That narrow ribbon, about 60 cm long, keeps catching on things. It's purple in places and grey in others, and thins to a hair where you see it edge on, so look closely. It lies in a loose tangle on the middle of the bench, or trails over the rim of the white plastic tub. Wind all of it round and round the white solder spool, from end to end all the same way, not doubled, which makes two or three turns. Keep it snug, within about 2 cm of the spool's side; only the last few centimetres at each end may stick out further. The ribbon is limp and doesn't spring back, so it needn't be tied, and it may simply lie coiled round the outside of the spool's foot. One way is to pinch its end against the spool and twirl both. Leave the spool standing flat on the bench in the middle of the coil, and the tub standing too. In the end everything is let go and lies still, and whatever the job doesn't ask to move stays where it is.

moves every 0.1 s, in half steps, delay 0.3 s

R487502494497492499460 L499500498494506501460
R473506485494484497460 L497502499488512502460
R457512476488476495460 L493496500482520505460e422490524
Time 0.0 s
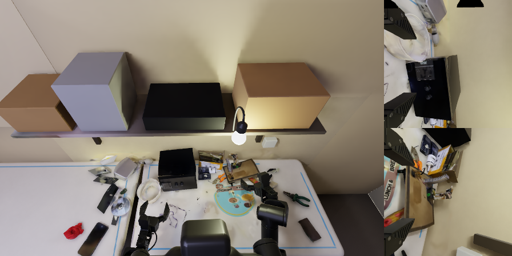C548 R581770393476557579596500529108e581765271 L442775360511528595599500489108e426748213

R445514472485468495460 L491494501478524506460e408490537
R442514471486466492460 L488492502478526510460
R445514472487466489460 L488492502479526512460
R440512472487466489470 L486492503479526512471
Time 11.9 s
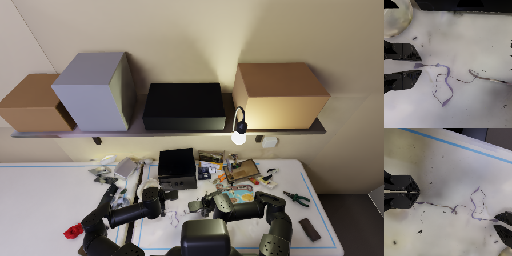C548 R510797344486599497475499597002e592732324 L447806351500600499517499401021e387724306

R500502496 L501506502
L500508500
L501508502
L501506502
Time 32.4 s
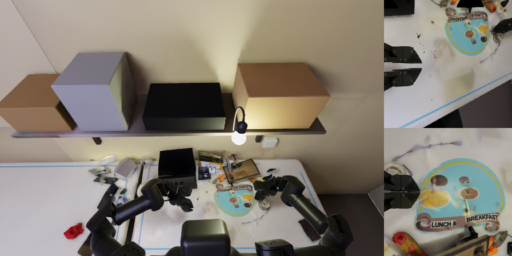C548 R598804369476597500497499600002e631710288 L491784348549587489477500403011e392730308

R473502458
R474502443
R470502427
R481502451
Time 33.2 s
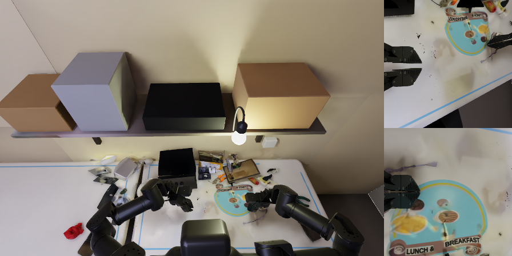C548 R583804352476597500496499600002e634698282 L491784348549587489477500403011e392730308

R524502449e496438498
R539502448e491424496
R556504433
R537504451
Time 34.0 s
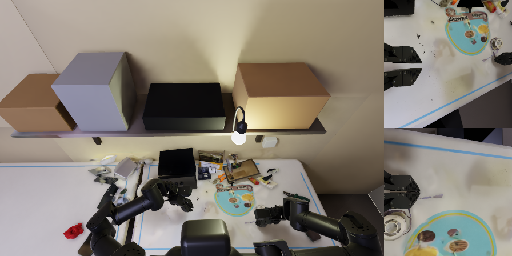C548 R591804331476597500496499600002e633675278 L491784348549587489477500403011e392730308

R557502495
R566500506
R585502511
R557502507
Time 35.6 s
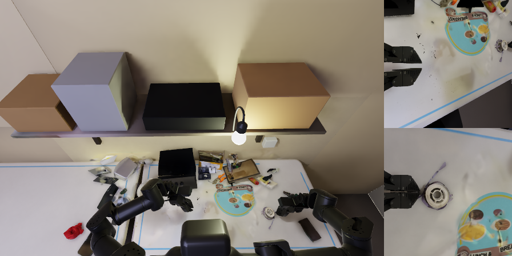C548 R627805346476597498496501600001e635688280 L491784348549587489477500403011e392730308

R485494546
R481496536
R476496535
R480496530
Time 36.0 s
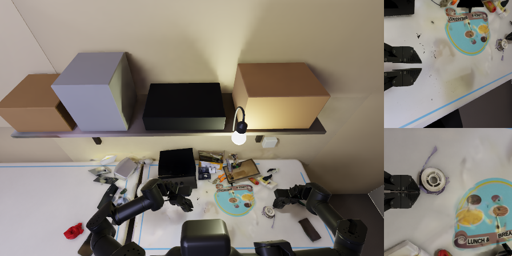C548 R625805358476597499496501600001e634699282 L491784348549587489477500403011e392730308

R484496525
R489496520
R491498517
R492498514
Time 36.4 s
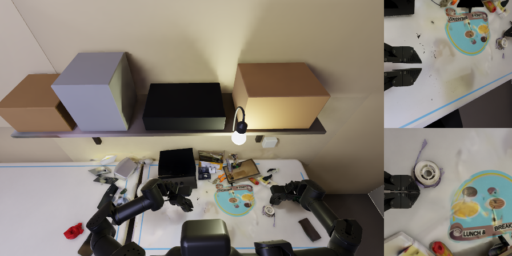C548 R621805363476597499496500600001e633704284 L491784348549587489477500403011e392730308

R492498514
R493496516
R495498512
R500498507
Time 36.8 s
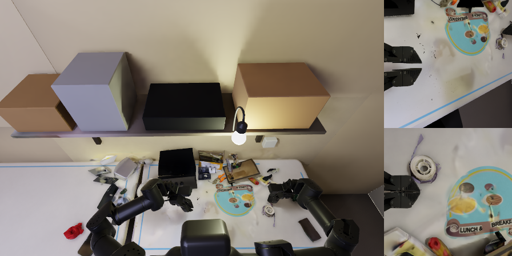C548 R619805366476597499496500600000e633707285 L491784348549587489477500403011e392730308

R504498502
R504498502
R504498502
R504498502
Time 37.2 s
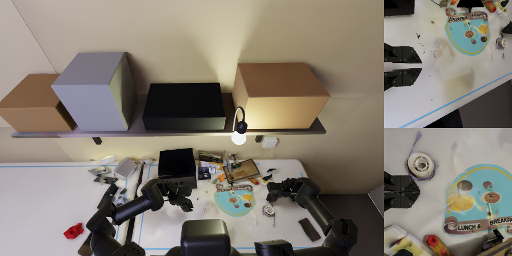C548 R618805367476597499496500600000e632708286 L491784348549587489477500403011e392730308

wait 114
R500478500
R500458500
R505442481501500497500
R509438460502500492500
R518460434501500486500
R516484419500500484500
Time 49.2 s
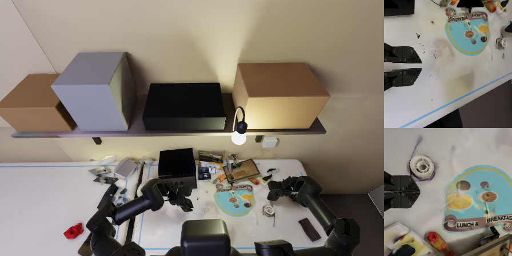C548 R617799367476597500497499600000e633703285 L491784348549587489477500403011e392730308

R513498426498500488500
R514502428499498489500
R513506426500500488500
R511506431499500489500
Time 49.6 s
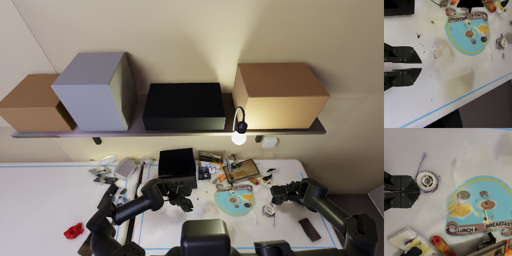C548 R620791357484599503498496600000e634682279 L491784348549587489477500403011e392730308

R510512437499500489500
R512514440500500488500
R510514441499500489500
R507510459499500494500
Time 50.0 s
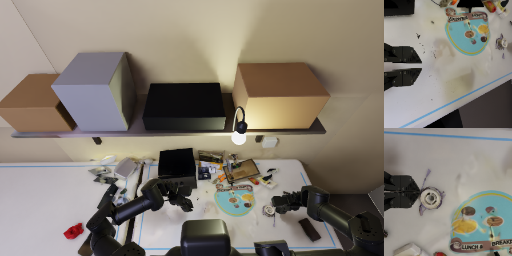C548 R622792344491600504497495600000e632669275 L491784348549587489477500403011e392730308

R503516473
R503524482501500497500
R502526483
R498522485
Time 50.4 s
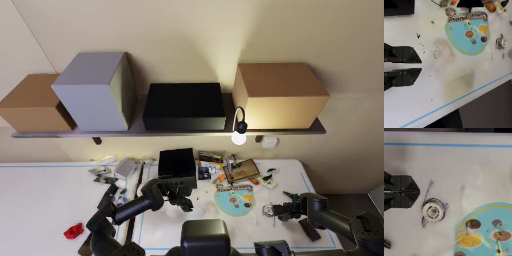C548 R624795336497600505497495600000e630664274 L491784348549587489477500403011e392730308

R500518488499500498500
R501516490
R499516489
R500516488
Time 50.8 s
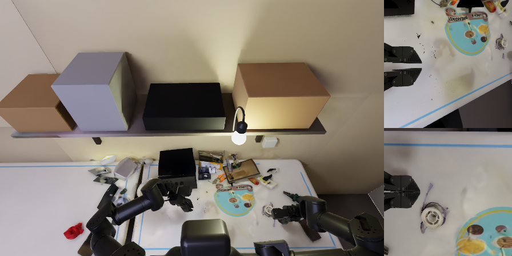C548 R624799334498600506497494600000e631665274 L491784348549587489477500403011e392730308

R501512490
R503508494
R502504496
hold
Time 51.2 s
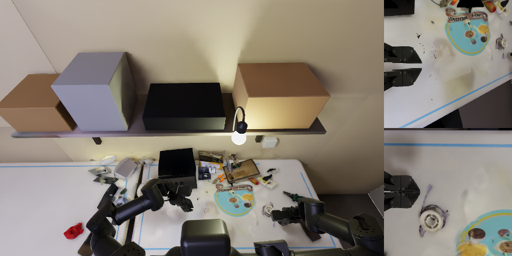C548 R624801332499600506497494600000e631667275 L491784348549587489477500403011e392730308

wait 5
R500506500
R499512498
R499512498
R501512497
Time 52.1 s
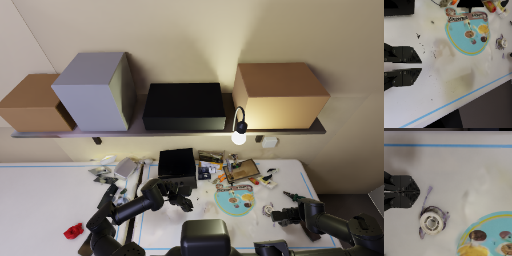C548 R624802332499600505497495600000e631667275 L491784348549586489477500403011e392730308

R502514499
R502512499
R500512500
R500514500
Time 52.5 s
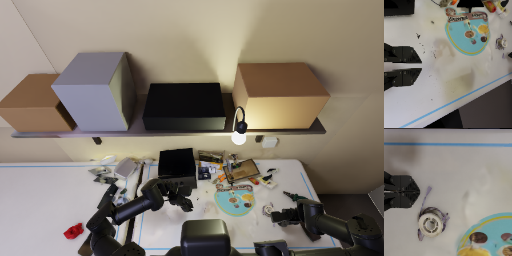C548 R624804332499600505497495600000e632669275 L491784348549586489477500403011e392730308

R500512500
R502510499
R500508500
R500508500
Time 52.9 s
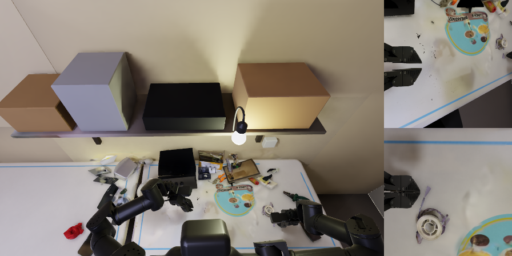C548 R624807331499600505497495600000e632671276 L491784348549586489477500403011e392730308

R500508500
R501508502
R500508500
R500508500
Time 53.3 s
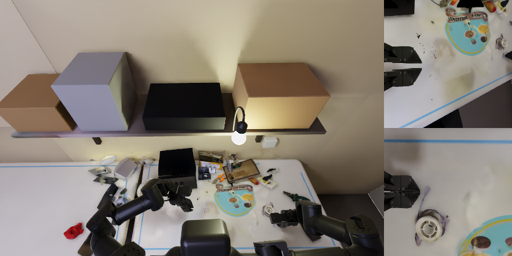C548 R625808331499600505497495600000e633672276 L491784348549586489477500403011e392730308

R500508500
R500500500
hold
R500498500
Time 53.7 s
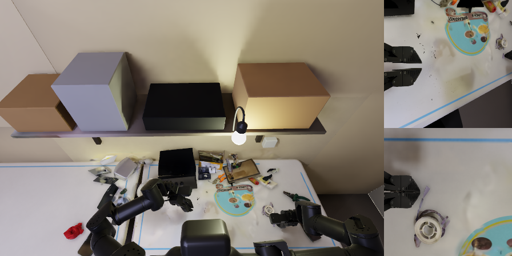C548 R625809331499600505497495600000e633673276 L491784348549586489477500403011e392730308

hold
R486500503
R473502509503504501500
R461502513508512502500
R457502513513518502500
R456502511517522502500
R500500500500500500500
R500500500500500500500
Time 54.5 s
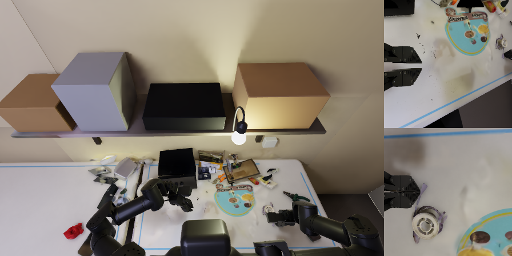C548 R621809333500600508501492600000e633674276 L491784348549586489477500403011e392730308

R532498516509514492500
R495500503504506500500
R497500502
hold
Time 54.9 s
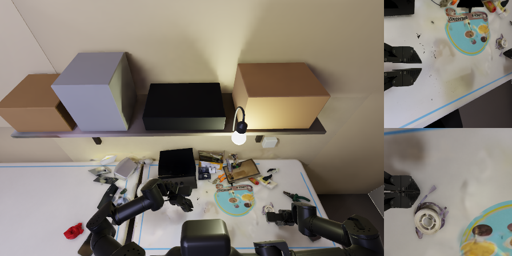C548 R622809335503599514507486599000e633674276 L491784348549586489477500403011e392730308

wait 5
R491498501498502501500
R484502500499504503500
R475502501501506502500
R475504501501506502500
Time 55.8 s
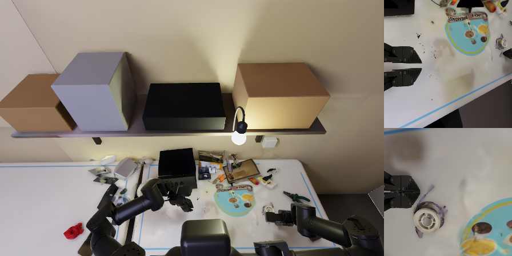C548 R622809335503599514509485599000e633674276 L491784348549587489477500403011e392730308

R469504502500506504500
R469502502500508504500
R465496504504512502500e502508499
R465496511510514501500
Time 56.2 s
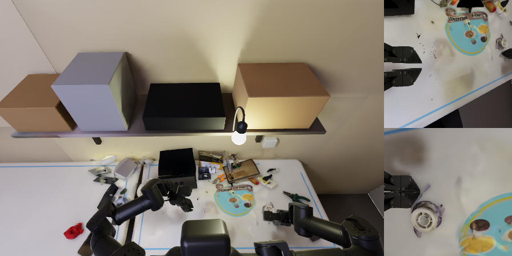C548 R619809336503599515514485598000e634675276 L491784348549587489477500403011e392730308

R462502517520522498500e504524500
R452506513521516500500
R484508509516516496500
R483506510512516498500
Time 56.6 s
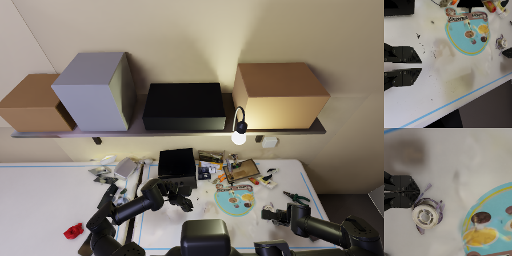C548 R616809337506598520522480595000e634676276 L491784348549587489477500403011e392730308

R484504504509510499500
R483510510511518499500e504540507
R469510506504516502500
R469502506502514503500
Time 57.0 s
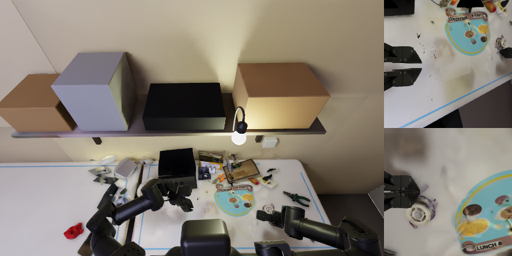C548 R614809339510595529530469590000e635680276 L491784348549587489477500403011e392730308

R465508504502516503500e504538511
R465506511501502506500
R494508501
R499506498
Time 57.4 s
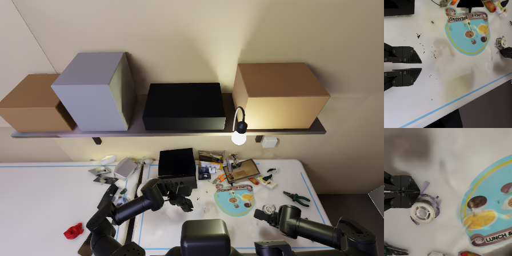C548 R613809340516594531539465585000e635684276 L491784348549587489477500403011e392730308

R500500500
R500500500
hold
hold
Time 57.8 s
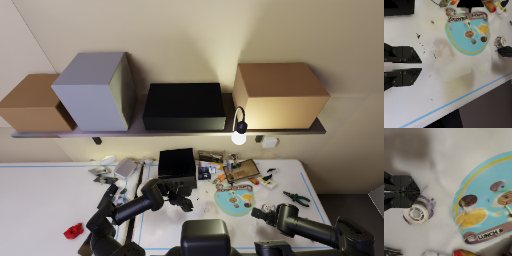C548 R610809341514594531540466585000e635686277 L491784348549587489477500403011e392730308

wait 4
R501478497
R501458495
R512436505498492501500
R522426510495484503500
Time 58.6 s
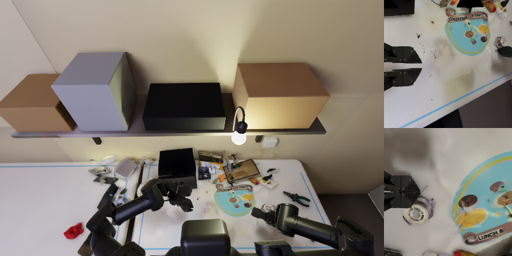C548 R610809341514594530540467585000e635685277 L491784348549587489477500403011e392730308

R543440526491476501500
R551464533486470503500
R558486533483468503500
R563494533484468500500
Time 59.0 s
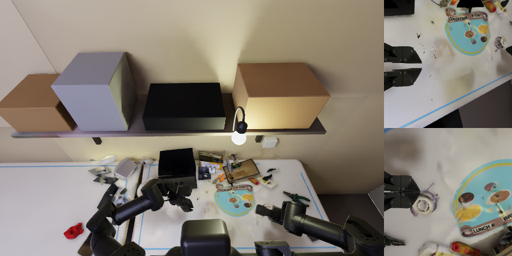C548 R612797342509596527534471590000e633673273 L491784348549587489477500403011e392730308

R556504533483468498500
R552508535481468499500
R548516535482470501500
R545518534486474499500
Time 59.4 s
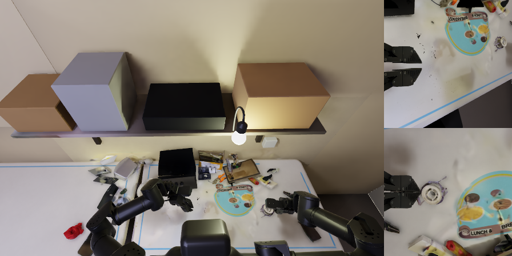C548 R622793348501599517511483598000e632669274 L491784348549587489477500403011e392730308

R532516523490482499500
R516520516496490500500
R509526508
R505528501497496499500
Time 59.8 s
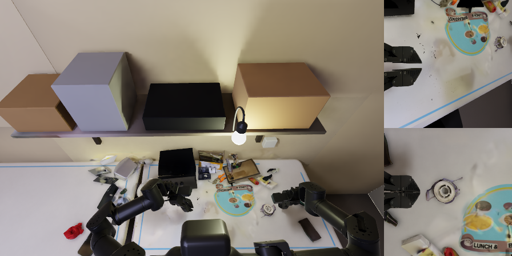C548 R630795354500600504490496599000e634679279 L491784348549586489477500403011e392730308

R504524500
R504520502498496501500
R503518501
R505518501497498499500
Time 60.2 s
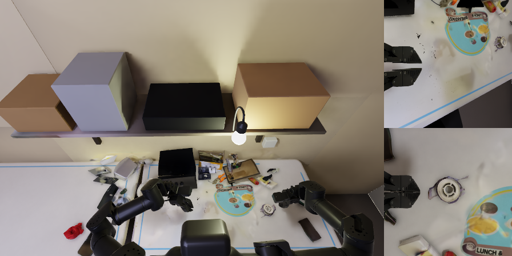C548 R633799356500600503486497599000e635686281 L491784348549586489477500403011e392730308

R504518500
R501514502498498501500
R502508499
R502504499
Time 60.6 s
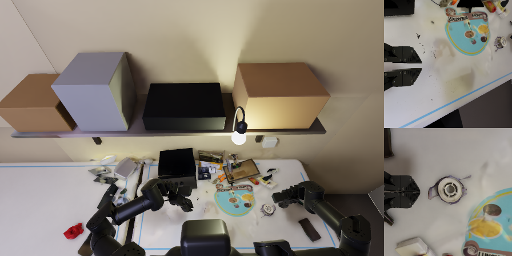C548 R633802357500600501484499599000e635691281 L491784348549586489477500403011e392730308

hold
hold
hold
hold
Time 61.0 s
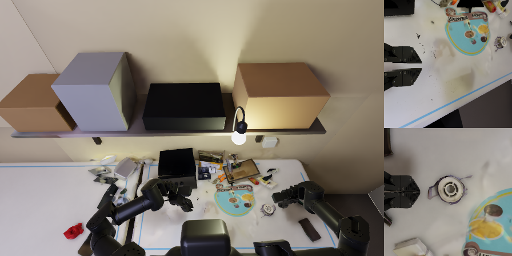C548 R634804357500600501483499599000e635693282 L491784348549586489477500403011e392730308

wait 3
R497506499500498500500
R495512499
R492512498500496500500
R495512499
R495514499500496500500
R495512499
R496510498
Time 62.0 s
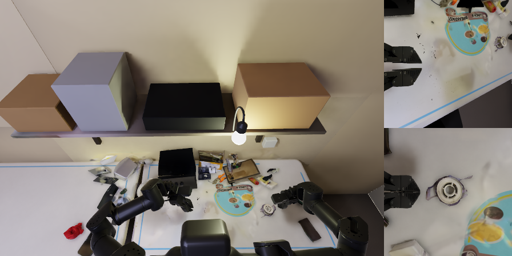C548 R633805357500600501481499598000e635694282 L491784348549586489477500403011e392730308

R499510498
R499510498
R500508500
R502506499
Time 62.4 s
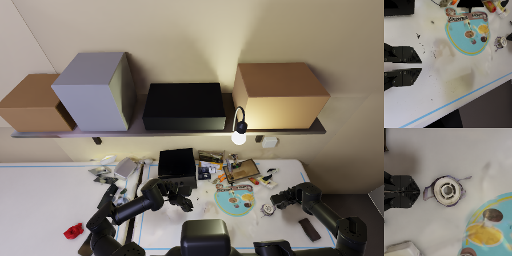C548 R632808357500600501480499598000e635696282 L491784348549586489477500403011e392730308

R502506499
R502506499
R500506500
R500506500
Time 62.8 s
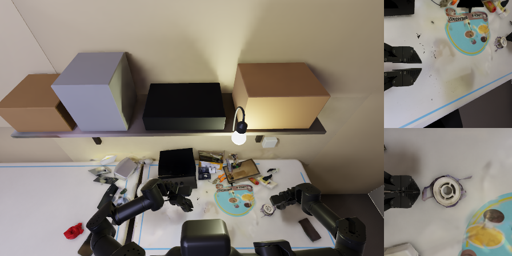C548 R632809357500600501480499598000e635697282 L491784348549586489477500403011e392730308

R500506500
R500500500
hold
hold
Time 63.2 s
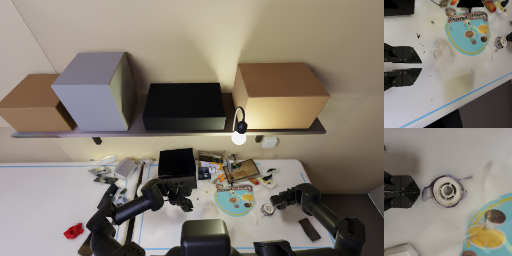C548 R632810357500600501480499598000e634698282 L491784348549587489477500403011e392730308

hold
R492502498
R485502497
R479502496
R476502495
R481502495
R483502494
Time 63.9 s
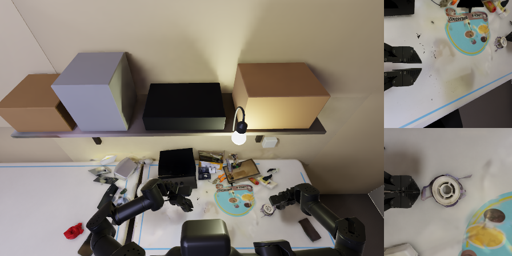C548 R631810357501600501480499598000e635697282 L491784348549587489477500403011e392730308

R485502495
R488502495
R501486497
R512472500
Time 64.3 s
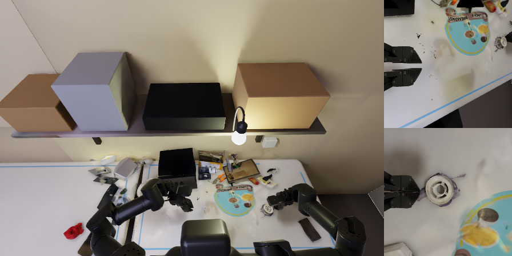C548 R628810356500600501480499598000e635696282 L491784348549587489477500403011e392730308

R524432505
R526398508
R530380513502500499530
R528382512502498499530
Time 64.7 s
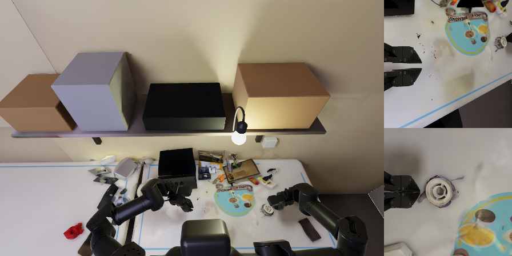C548 R628806355499600500480500598000e635693281 L491784348549587489477500403011e392730308

R518430511503498498525
R509474508503500498510
hold
hold
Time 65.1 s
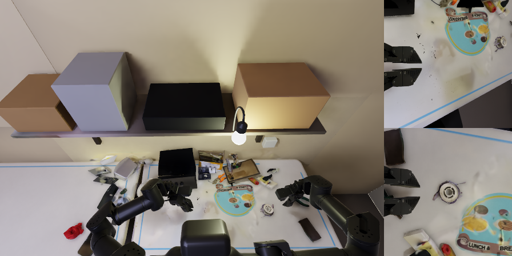C548 R633785357500600500480500598024e634680279 L491784348549587489477500403011e392730308

hold
hold
hold
hold
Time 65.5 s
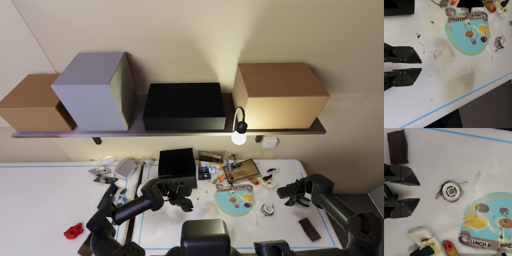C548 R634784357500600501479499598030e634678279 L491784348549587489477500403011e392730308

hold
hold
hold
hold
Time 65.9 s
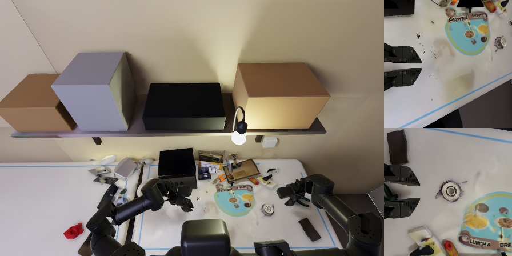C548 R634784357500600501480499598030e634678279 L491784348549587489477500403011e392730308

hold
hold
hold
hold
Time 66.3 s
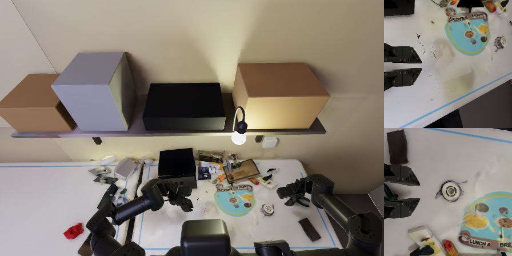C548 R634784357500600501480499598030e634678279 L491784348549587489477500403011e392730308

hold
hold
hold
hold
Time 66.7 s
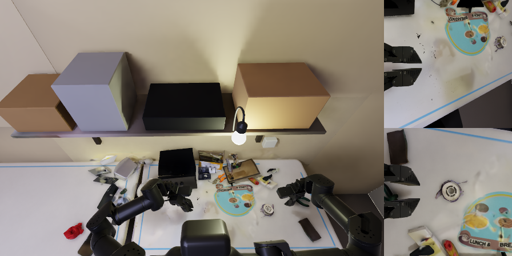C548 R634784357500600501480499598030e634678279 L491784348549587489477500403011e392730308

done
